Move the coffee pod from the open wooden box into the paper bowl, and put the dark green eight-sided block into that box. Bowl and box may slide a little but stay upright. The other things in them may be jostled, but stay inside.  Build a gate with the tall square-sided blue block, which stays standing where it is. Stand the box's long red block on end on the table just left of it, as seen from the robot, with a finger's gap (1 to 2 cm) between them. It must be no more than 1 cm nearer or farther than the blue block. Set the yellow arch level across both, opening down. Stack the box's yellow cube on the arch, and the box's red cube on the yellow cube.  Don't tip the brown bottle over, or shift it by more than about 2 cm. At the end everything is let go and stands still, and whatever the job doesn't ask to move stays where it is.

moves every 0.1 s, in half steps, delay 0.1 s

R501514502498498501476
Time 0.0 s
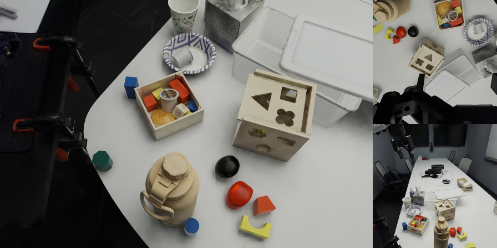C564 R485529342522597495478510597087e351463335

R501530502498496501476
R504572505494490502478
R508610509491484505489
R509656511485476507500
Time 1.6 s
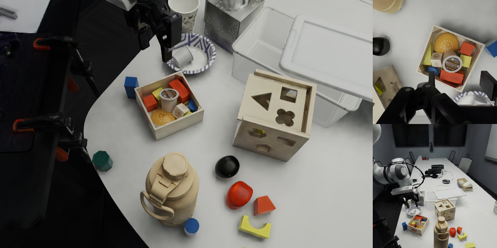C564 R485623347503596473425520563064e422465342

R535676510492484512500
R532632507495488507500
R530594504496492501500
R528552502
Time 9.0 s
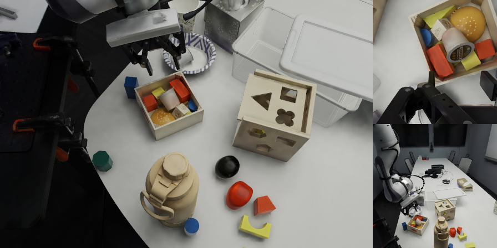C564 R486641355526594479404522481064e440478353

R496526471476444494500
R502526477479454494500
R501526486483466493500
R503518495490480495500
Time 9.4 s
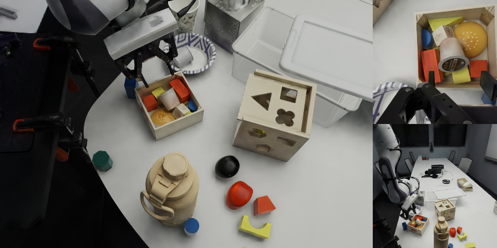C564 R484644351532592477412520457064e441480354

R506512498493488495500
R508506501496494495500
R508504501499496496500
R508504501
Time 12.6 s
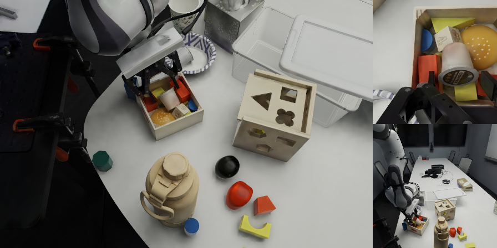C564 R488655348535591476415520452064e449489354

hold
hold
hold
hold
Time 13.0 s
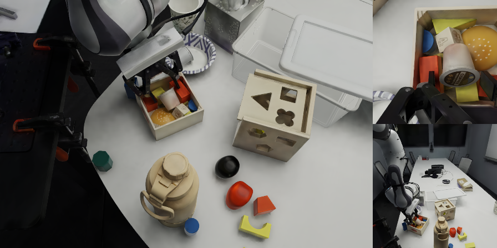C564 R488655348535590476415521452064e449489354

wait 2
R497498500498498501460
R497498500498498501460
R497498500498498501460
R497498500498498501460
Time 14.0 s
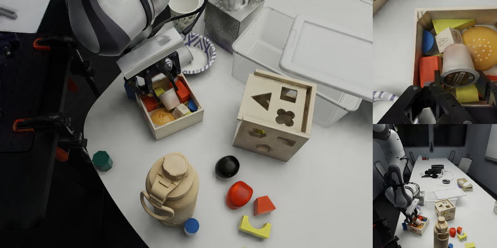C564 R488655348536590476415521452050e449489354

hold
hold
hold
R496486501
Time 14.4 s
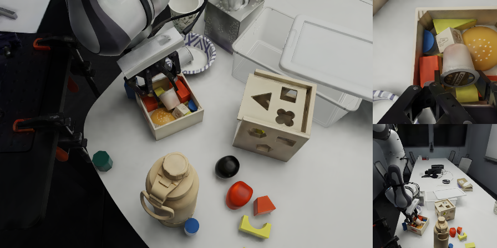C564 R488655348536590476415520451050e449489354

R491474502
R488452505
R485432507
R485416507
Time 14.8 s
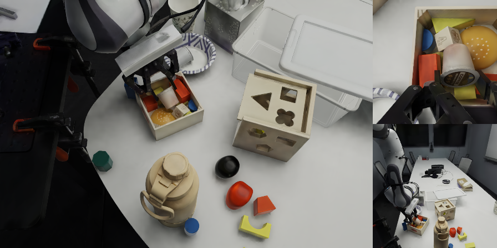C564 R487653349535590475415519450050e447486354

R484408509
R492418515510510496490
R500430521516514494490
R518444542532528491490
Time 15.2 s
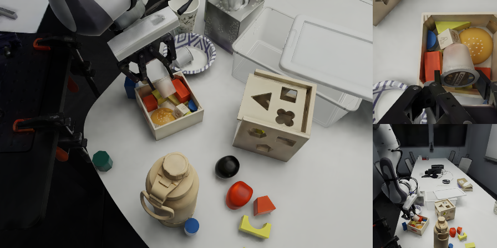C564 R486642351536591477415521452050e441479353

R535454559545542490490
R556464583566558491490
R575470599580568492490
R583484602590578497490
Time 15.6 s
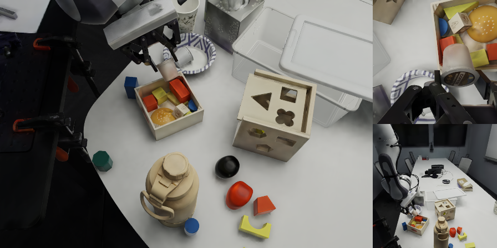C564 R491636363537593492409535479050e439477346

R585498598596584504490
R582522601598584513490
R583540605601582519490
R582552607593574522490
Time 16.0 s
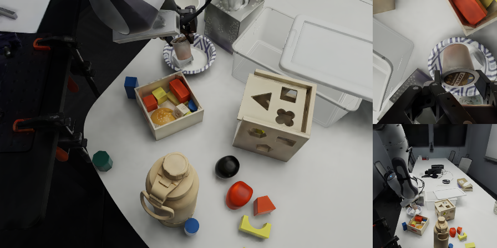C564 R500635376539590518410533530050e445484327

R582556607586566523490
R573556593568552521490e546696352
R564552580557540517490e531682380
R550552555539528511490
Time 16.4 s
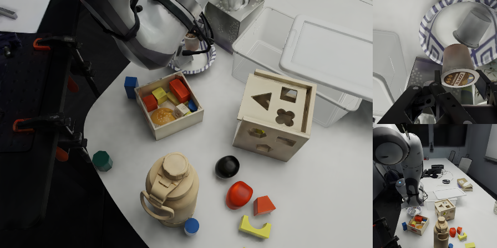C564 R507642388536585538420508560050e452504307

R540552531525518505490
R533548514513510500490
R528540505507506496490
R524534498506504495490e488578452
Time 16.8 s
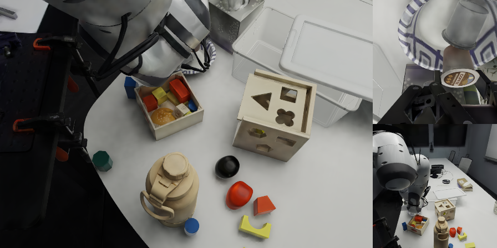C564 R508650392535583543424499565050e454519299

R522534494505504496490e484576448
R519530491505504496490
R518530490506506498490
R520518493506506498490
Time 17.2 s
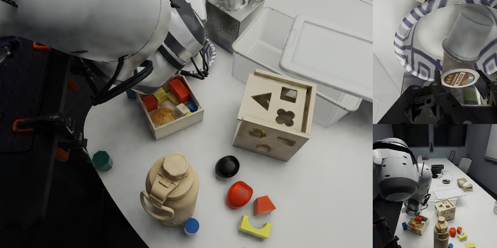C564 R507655391536583543423500564050e454525296

R524508498505506496490
R528500499503504495490
R527498498502504496490
R527498498502504496490
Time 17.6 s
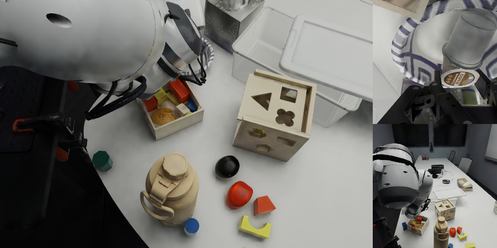C564 R507657391535583544424499564050e453529293

R527498498502504496490e494520487
R523498499
R514500498
R506500498
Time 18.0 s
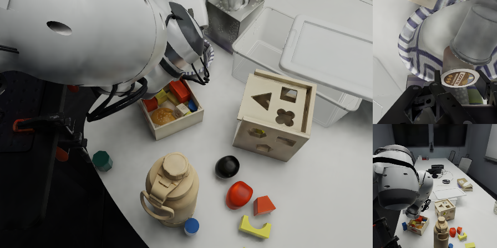C564 R510656391538582544424500565050e452530293

hold
hold
hold
hold
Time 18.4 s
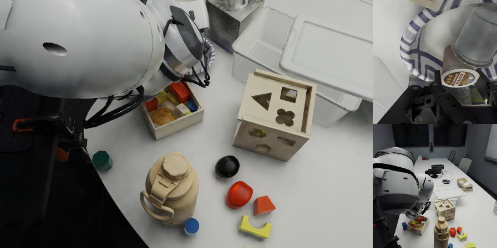C564 R510656391538581544425499566050e452532291

hold
hold
hold
R497500500498500501514
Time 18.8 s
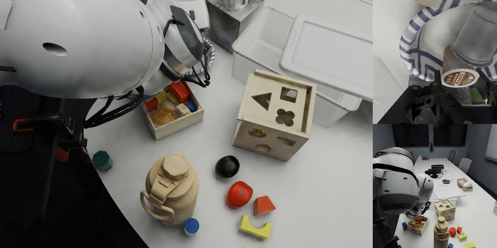C564 R510656391538581544425499566050e452532291

R497500500498500501512
R497500500499500498512
R497500500499498498507
hold
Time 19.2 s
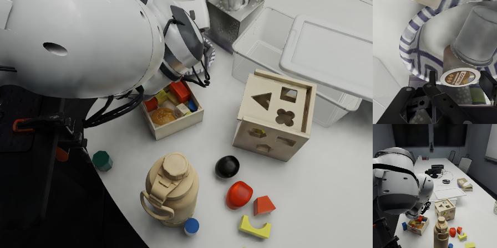C564 R510656391538582544425499566062e452532291

hold
hold
hold
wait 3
R496488493
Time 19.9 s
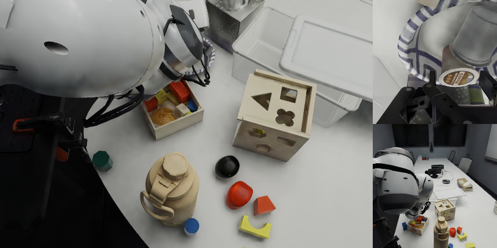C564 R510656391538581544424500565062e452531291

R492476491
R487458485498502501500
R485442479
R481442463485508505500e482408497
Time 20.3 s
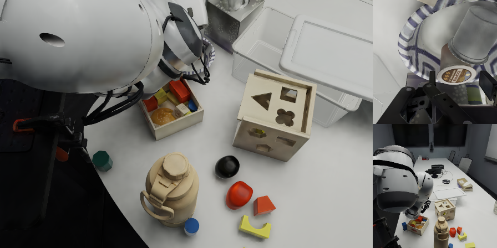C564 R509654391538581544423501564062e451527292

R477446449474514509500e487380522
R471456427455522515526
R465460411440526520526
R463464402435532529523
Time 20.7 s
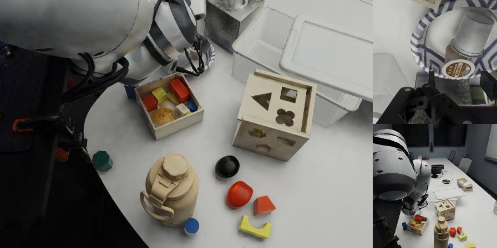C564 R506649383535589528429506570073e450514296

R465464398435536535514
R466466400450538546505
R465474401465540554500
R459492401483536563500
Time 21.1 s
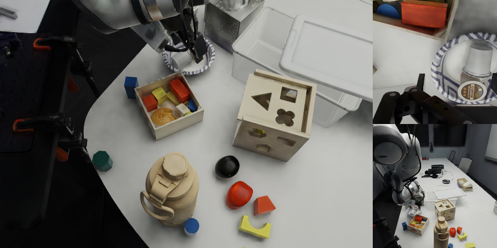C564 R502645371517598496442513580087e449497308

R453510400498534568500
R456526419508526562500
R466534439516522552500
R481542472519514537500
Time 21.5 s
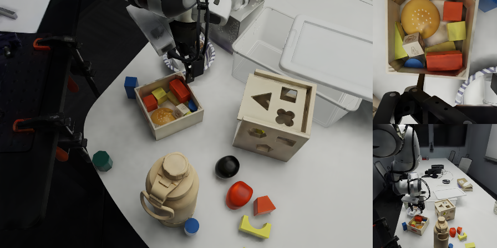C564 R495645354486599490452503588087e447495306

R490546498515510524500
R497536515513506515500e517548480
R503526521511504509500e516534491
R504516517508502506500
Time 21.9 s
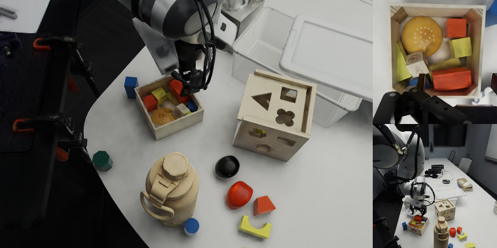C564 R493649353478597495455495589087e447499301

R508512512507502505500
R508510509507502505500
R508510509507502505500
R508510506505502503500
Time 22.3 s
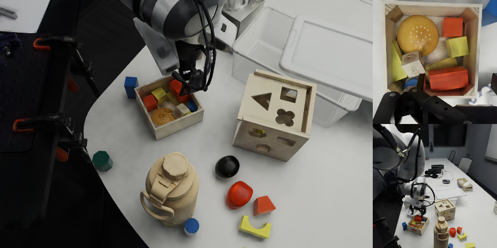C564 R493649354477597496456493589087e448500301

R505510506
R501508504
R500504503
hold
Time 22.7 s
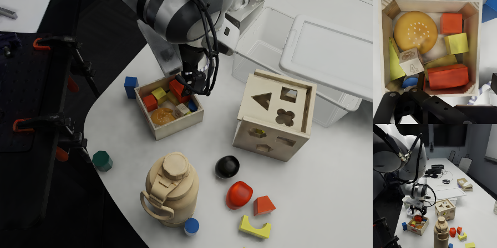C564 R494651354476597498456491589087e449502301

hold
R500496497
R500496497
R500496497
R500496497
R500496497
R500496497
R500496497
R500506497
R502516499
R502526499
R504536502
R505542506
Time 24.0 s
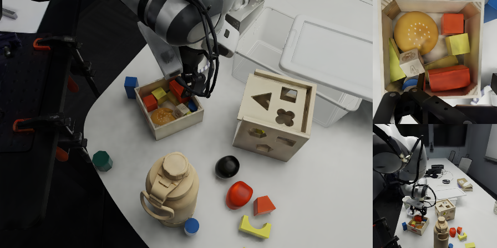C564 R493652353475597497456492590087e450503301

R506546510
R506546510
R509544511
R509536511
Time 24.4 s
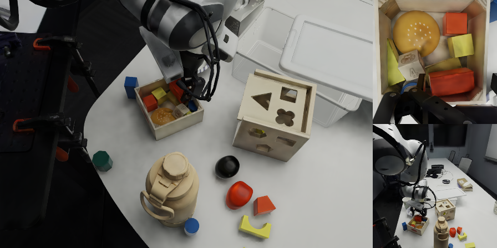C564 R493656353474597496456492589087e451505302

R511528509
R509520511
R508518509
R508516509
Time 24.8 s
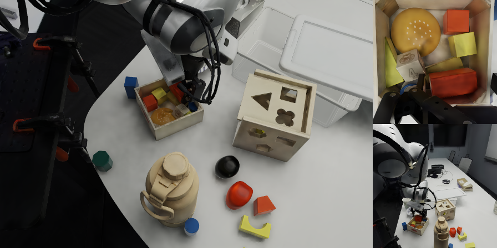C564 R493658354474596497456491589087e452507302

R508516509
R505514509
R502512506
R501506504
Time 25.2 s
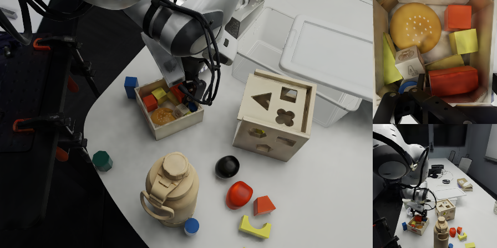C564 R494659355476597498455491589087e452508302

hold
hold
hold
hold
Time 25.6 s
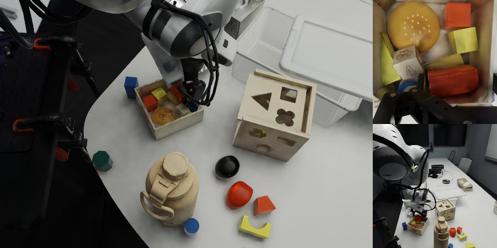C564 R494660355476597498456491590087e453509302

R493500501500494500500
R484500503500490500500
R476500505500496500500
R467500510500504500500
R459498514501522502500
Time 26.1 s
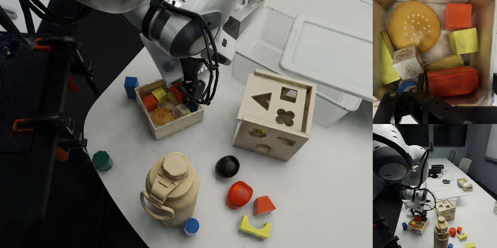C564 R493660355477597497455492589087e453509302

R455498515501538502500
R461496510498538501500
R466492506500532503500
R470488502500520503500
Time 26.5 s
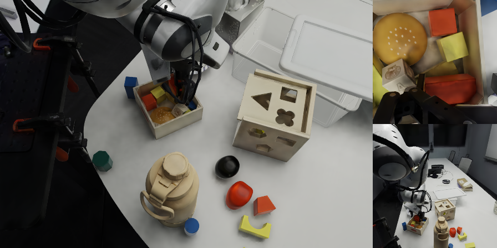C564 R490662358477597501471492595087e452509302

R474484501500512503500
R475474495500508503500
R475464493
R478440490
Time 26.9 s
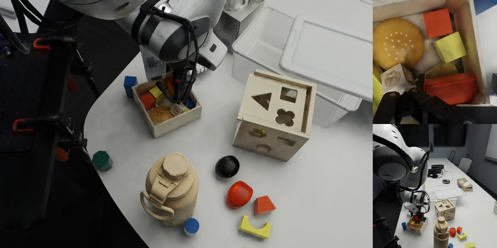C564 R490661358477597502475492596087e452508301

R481418487
R486412483496512498500
R485414479489520496500e458402525
R486426472477544486500e465392557
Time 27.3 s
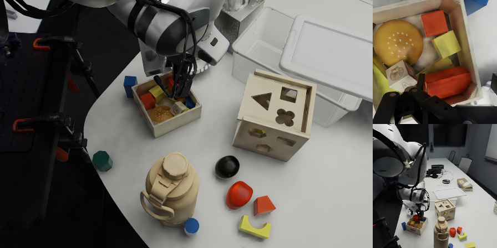C564 R491654358480598503480492598087e449503302

R489436472468566478500
R492444470458582470500
R492452472463564476500
R496452471462568472500
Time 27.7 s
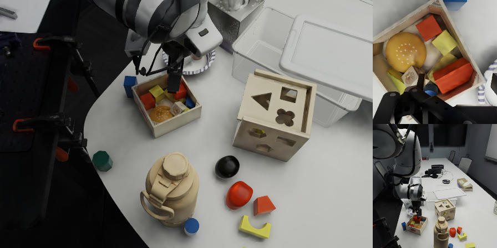C564 R492649356490599495514506599087e448493310

R498458473470552478500
R497464469471560472460
R495470473479550476460
R492472472477560470460
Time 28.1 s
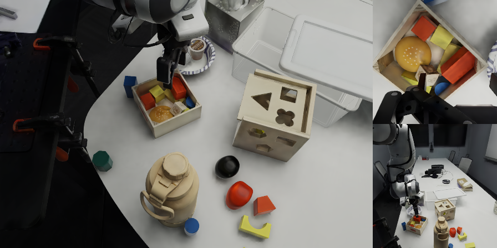C564 R494646354499599483542515589075e447487321

R490474477481550474464e480460562
R490478479480556467473e482464568
R491480484484548469483
R490482485484556461492
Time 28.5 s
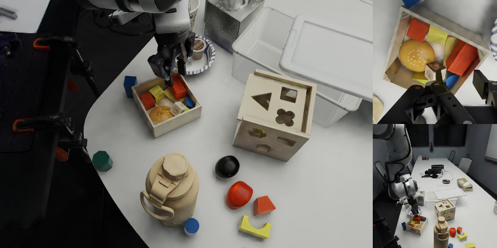C564 R494646353508596475567514573038e447485328

R488484484487548466500
R487486479484558461500
R490486477482568455500
R492488478480564462500
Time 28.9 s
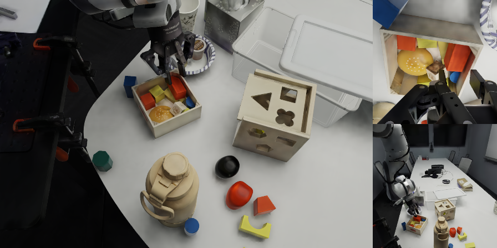C564 R494646353518593467586502551038e447484335

R491488481483544475500
R493488482488524486500
R493490480492514494500
R493492477495510497500
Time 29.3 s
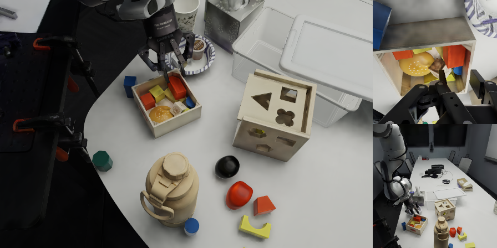C564 R494645354522589459593494537038e447484339

R493492477494508500500
R493492480494506500500
R493492485496504498500
R492492491
